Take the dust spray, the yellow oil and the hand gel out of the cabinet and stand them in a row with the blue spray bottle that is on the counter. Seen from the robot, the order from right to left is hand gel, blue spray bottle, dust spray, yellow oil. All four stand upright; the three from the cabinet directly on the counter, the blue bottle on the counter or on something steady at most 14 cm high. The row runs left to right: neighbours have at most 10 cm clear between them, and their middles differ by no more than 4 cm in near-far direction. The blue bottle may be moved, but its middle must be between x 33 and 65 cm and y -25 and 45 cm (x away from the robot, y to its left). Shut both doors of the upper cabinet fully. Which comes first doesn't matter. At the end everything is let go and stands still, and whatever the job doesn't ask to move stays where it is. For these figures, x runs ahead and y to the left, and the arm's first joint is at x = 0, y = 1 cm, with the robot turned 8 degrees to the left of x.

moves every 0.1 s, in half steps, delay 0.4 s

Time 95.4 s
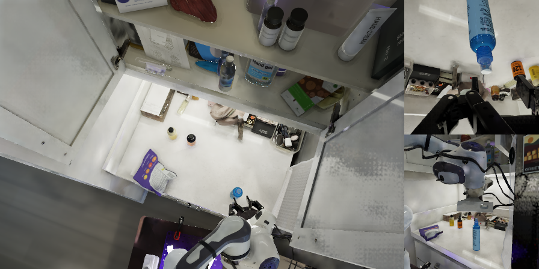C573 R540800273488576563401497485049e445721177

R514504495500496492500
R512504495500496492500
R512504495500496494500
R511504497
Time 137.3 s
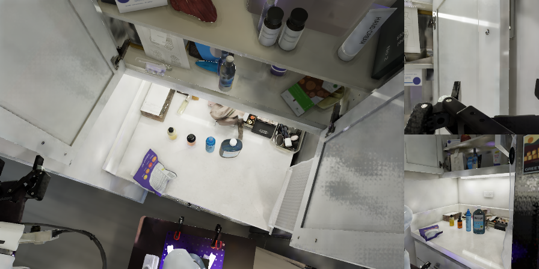C573 R394661288493529595400503492087e420748172

R497504505
hold
hold
hold
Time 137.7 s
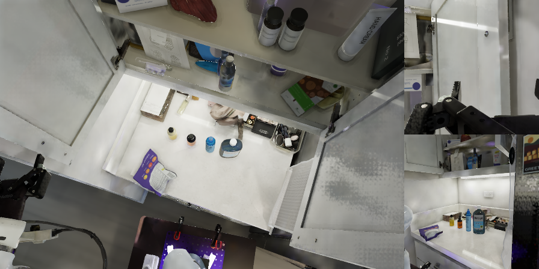C573 R394662289492532594400500491087e421746173

hold
hold
R496502522
R492502544
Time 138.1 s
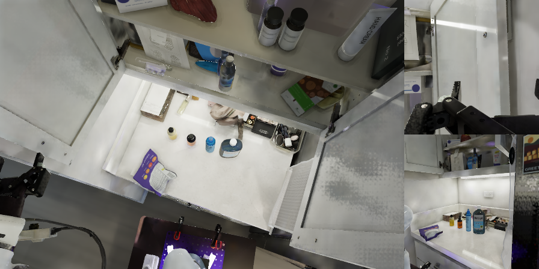C573 R393662289492533594400500491087e421745174

R496500561
R498494568
R505486566
R507484558506496502500
R509482550505494503500
R513484545506494502500
R523484523506494502500
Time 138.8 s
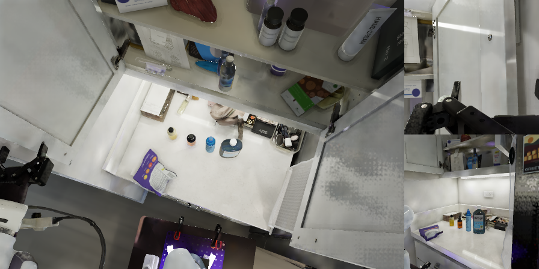C573 R395664298495535594400501494087e420744178

R534486503506494500500
R546488490507494498500
R555490480507494498500
R572494472507496498500
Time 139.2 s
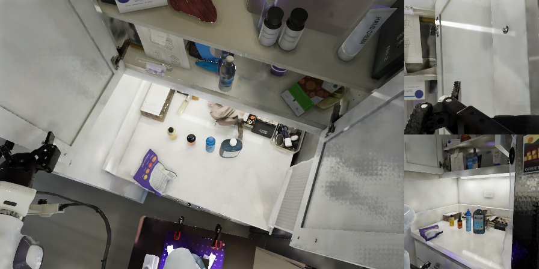C573 R398664304495535594400499495087e421743181

R584496467507496498500
R566500470507498498500
R572504470507500498500
R579506469507502496500
